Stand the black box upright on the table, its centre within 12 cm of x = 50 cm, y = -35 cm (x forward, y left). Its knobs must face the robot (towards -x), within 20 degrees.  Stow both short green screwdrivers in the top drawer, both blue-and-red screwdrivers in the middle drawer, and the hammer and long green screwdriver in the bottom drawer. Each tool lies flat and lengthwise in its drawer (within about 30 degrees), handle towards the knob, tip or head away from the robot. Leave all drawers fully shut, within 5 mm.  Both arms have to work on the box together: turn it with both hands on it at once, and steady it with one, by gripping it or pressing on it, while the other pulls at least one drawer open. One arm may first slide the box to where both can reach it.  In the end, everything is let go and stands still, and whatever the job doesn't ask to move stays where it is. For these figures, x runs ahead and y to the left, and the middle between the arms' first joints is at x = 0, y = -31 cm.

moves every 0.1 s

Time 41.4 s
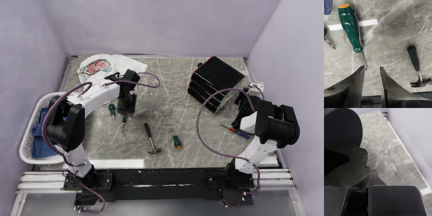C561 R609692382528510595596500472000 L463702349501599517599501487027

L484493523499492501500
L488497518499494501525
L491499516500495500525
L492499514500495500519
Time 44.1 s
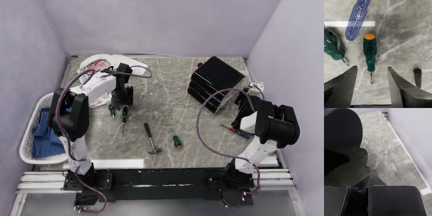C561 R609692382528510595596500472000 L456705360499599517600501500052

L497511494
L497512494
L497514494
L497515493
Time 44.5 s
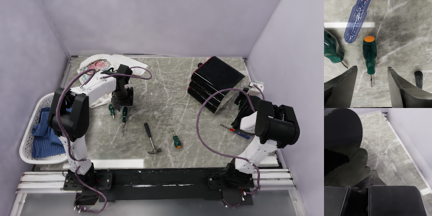C561 R609692382528510595596500472000 L456707361499598518600501500052

L497516493
L497517493498501501500
L497517493497501501500
L497518493497501502500
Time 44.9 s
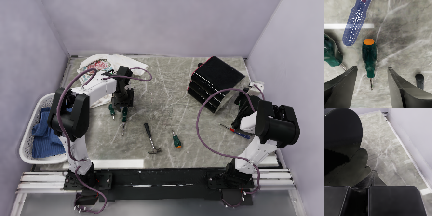C561 R609692382528510595596500472000 L456709361499598519600501500052

L497520493497501502500
L497521492497501502500
L496520492497501502500
L496519492497501502500
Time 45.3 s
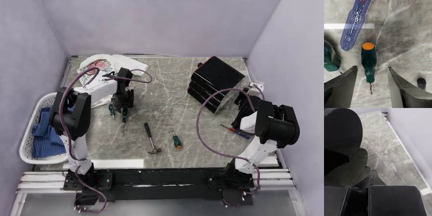C561 R609692382528510595596500472000 L456712361499598519600501500052

L497518492497501502500
L496518492497501502500
L496518492497501502500
L496517491497501502500
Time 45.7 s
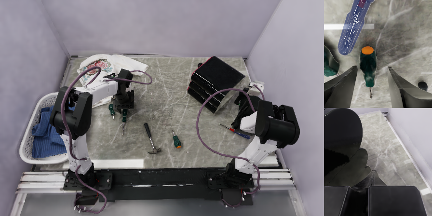C561 R609692382528510595596500472000 L456715361499598519600500500052

L496516491497501502500
L496516491496501502500
L496516491496501502500
L496516491496501502500
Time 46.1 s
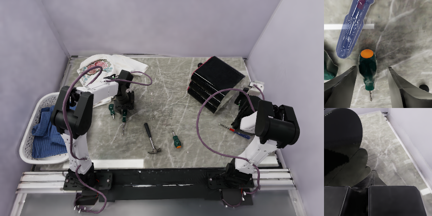C561 R609692382528510595596500472000 L456716361499598519600501500052

L496515491497501502500
L496515491497501502500
L496515490497501502500
L496516490496501502500
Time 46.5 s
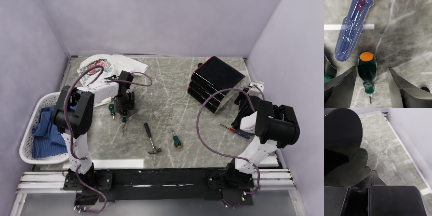C561 R609692382528510595596500472000 L456718361500598519600500500052

L496516490496501502500
L496515490496501502500
L500500500500500500500
hold
L500500500
hold
L496498495498501501500
L493497490496501502500
L493498490496501502500
L494499490496501502500
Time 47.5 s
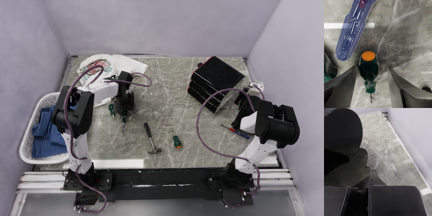C561 R609692382528510595596500472000 L455718360499598518600501501052

L496499492497501501500
L497500493
L497500494
L497501494
L497500494498502501460
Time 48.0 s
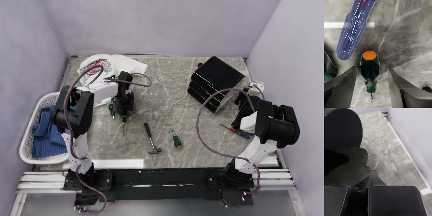C561 R609692382528510595596500472000 L455718360499598517600501501047

L497499494498502501460
L498498494498502501460
L498498494498502501474
L498496494498502501474
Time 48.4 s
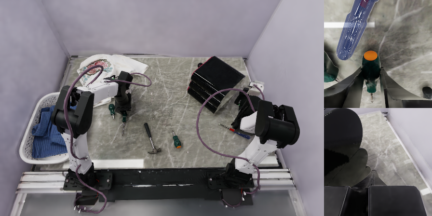C561 R609692382528510595596500472000 L455718360499598517600501501027

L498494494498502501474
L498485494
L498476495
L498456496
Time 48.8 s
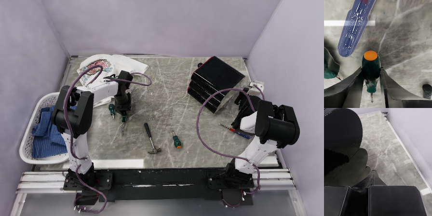C561 R609692382528510595596500472000 L455716360498599516600502501027

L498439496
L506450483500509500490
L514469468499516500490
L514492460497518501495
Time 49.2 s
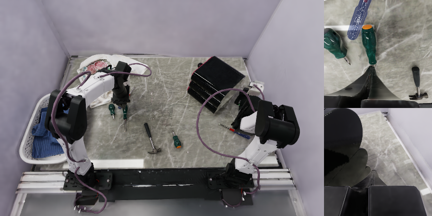C561 R609692382528510595596500472000 L456702360500598521600500497000

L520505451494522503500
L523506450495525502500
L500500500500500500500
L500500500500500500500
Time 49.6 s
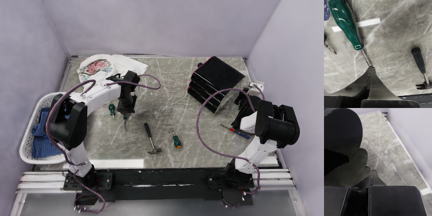C561 R609692382528510595596500472000 L462704351501599517599502483000

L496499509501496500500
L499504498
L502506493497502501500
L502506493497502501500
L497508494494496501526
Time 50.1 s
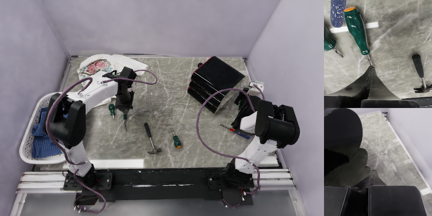C561 R609692382528510595596500472000 L460703354501598519599502487000

L492511496491490502526
L488515498488484502540
L485515501487480501520
L487515499490484501514
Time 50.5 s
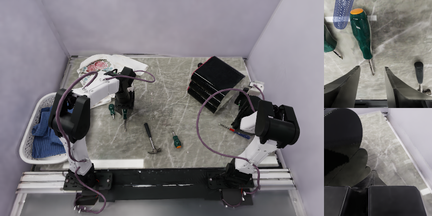C561 R609692382528510595596500472000 L457707355497599511600503500042

L492516495492489500500
L498518492495495500500
L501520492496498499500
L500520492496499499500
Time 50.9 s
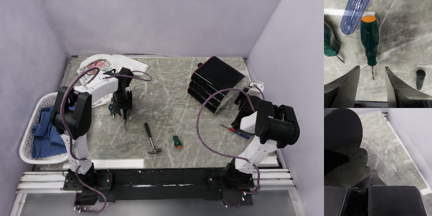C561 R609692382528510595596500472000 L456710356496600508600503507043

L500521491496500499500
L500520492497500499500
L500518492497500499500
L500517492497500499500
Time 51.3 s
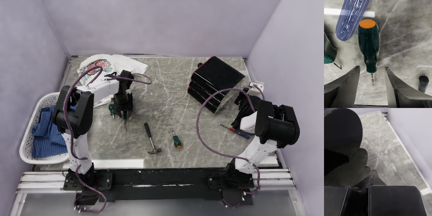C561 R609692382528510595596500472000 L456714355496600508600503507043

L500516492497500499500
L499516492497500499500
L499514491496500500500
L499512491496500500500
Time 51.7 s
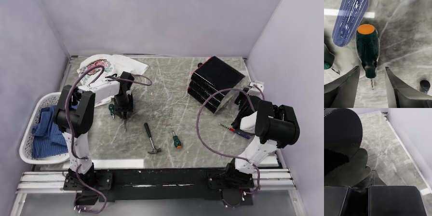C561 R609692382528510595596500472000 L456717355496600508600503507043

L499510491496500500500
L499509491497500500500
L499508491497500499472
L499507491496500500472
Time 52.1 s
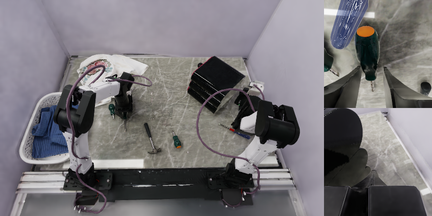C561 R609692382528510595596500472000 L456718355496600508600503507028

L499505491496500500478
L499503494
L499503494
L499503494
L499503494497500500506
L498503495
L499503496
L499503496
L499503496
L499503496
L500500488498504500500
L502497480498508500500
L504498468498517500500
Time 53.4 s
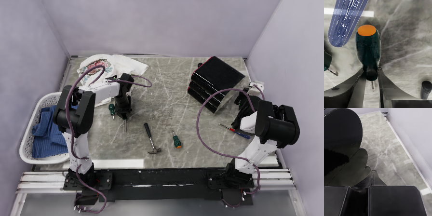C561 R609692382528510595596500472000 L456718354497600507600502507020

L506498459498524500500
L500500500500500500500
L500500500500500500500
L500500515500495500500
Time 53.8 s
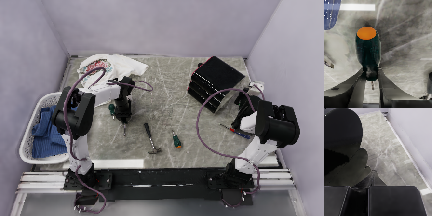C561 R609692382528510595596500472000 L456718348498600501600502502020

L501499517504497500500
L501498517506498500500
L501499517506498500500
L501492517507498500500
L501486517507498500500
L501483517507498500500
